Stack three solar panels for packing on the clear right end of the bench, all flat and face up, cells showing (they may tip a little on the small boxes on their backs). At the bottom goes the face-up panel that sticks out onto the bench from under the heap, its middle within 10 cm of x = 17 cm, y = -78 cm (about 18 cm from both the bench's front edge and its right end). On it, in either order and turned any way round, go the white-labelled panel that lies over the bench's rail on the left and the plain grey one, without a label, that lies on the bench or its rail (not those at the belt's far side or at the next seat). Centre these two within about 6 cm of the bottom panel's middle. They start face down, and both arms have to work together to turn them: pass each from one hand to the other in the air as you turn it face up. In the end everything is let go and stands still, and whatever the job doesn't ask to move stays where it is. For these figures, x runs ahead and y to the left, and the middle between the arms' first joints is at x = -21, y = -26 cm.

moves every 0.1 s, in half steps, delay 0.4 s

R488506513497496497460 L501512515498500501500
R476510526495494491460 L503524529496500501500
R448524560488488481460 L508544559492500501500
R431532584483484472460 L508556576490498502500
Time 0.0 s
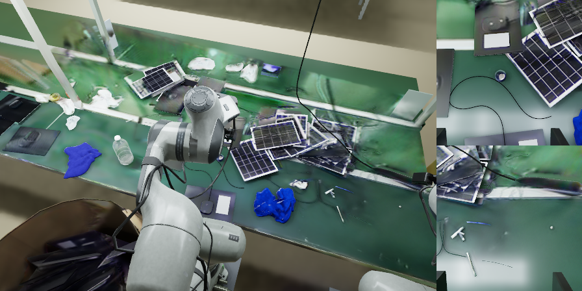C552 R663681358513588546595502469088e604634220 L501684408512589544595502470088e477633262

R415540603480480469463 L509562586488498502500
R415538607480478469474 L511562586489498504500
R414536606480480469484 L511558584490500502500
R414538606479480467494 L511560584490500502500
R413540604481478467500 L509562584490498502500
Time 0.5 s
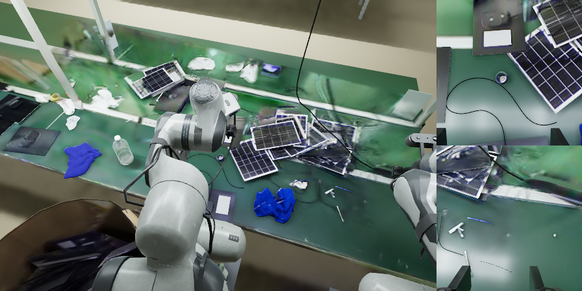C552 R651687370522590539597484482048e607625230 L502695420510592538596501471088e479620278

R410544601481476467500 L511560584488498502500
R403550588485472467500 L511560586488498502500
R398556580490470469500 L511560586488500502500
R394568560497464471500 L511562586490500502500
R392574548501462474500 L511562584490498502500
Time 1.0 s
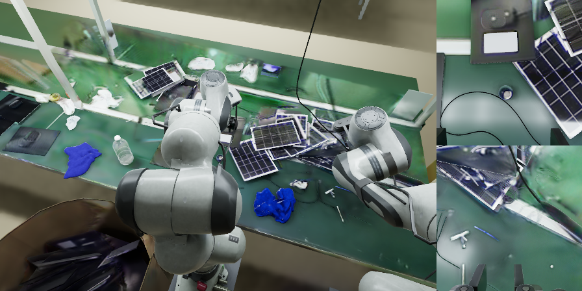C552 R627699397541587529589455509027e608610263 L504712441507596529596501472088e486608312

R390580527507458478500 L509562584488498502500
R389582517508454482500 L509562584488500502500
R390586499514452486500 L509560586488500502500
R391590488515450490500 L508560583488498502500
R392592481517448489500 L509562584488498502500
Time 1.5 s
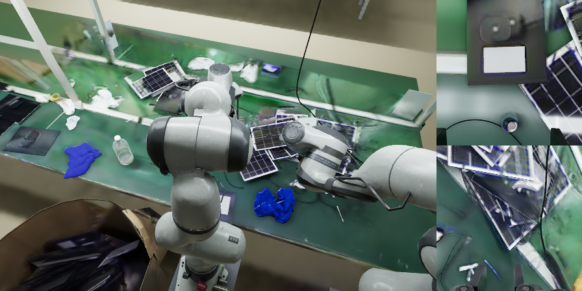C552 R599716413551576540566435539027e613609293 L507729462505598519596501473088e493611345

R394592480516450492500 L511562586488500502500
R393590483518450491500 L511562584488500502500
R393592483516450492500 L510558582488498502500
R397586483516454492500 L507544564492498501500
R402582484514456492500 L506530545494500500500
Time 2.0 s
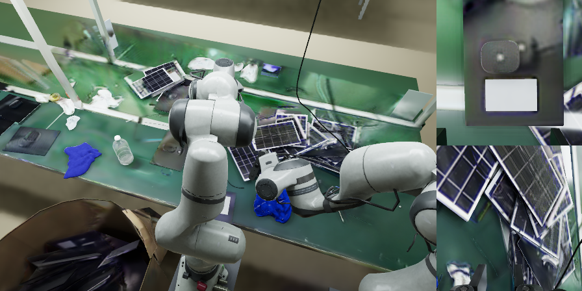C552 R569739410534564569534423554027e615616313 L509746484502600508597500474088e499626372

R431556492511468496500 L503508518
R457536495506480500500 L500500506
R484508502504492499500
R492502501
hold
